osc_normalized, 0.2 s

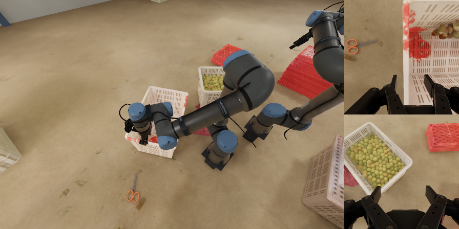R 264 -588 601, 49 15 -86, 26 -96 -2, 88. L 273 594 329, 5 -4 -100, 72 -69 7, 54. Camera -135 668 1096, 51 -31 -80, -52 -86 0

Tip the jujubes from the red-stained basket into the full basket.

[0.000, 0.000, 0.000, 0.000, 0.000, 0.000, -1.00, -0.006, 0.008, 0.140, 0.000, 0.000, 0.000, -0.24]
